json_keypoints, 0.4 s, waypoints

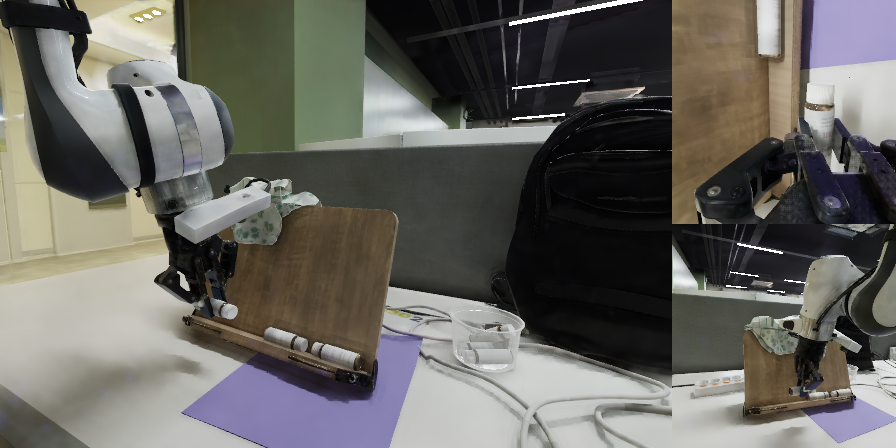R 449 75 101, 28 -2 -96, -96 7 -29, 23. Camera 85 -328 298, 88 45 -12, 46 -89 2
{"arm": {"points": [414.5, 78.2, 216.4, 469.2, 73.8, 107.6, 428.0, 77.1, 95.3]}}

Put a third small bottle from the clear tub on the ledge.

{"arm": {"points": [459.8, 83.1, 191.3, 507.8, 79.2, 80.9, 488.6, 80.6, 74.4]}}
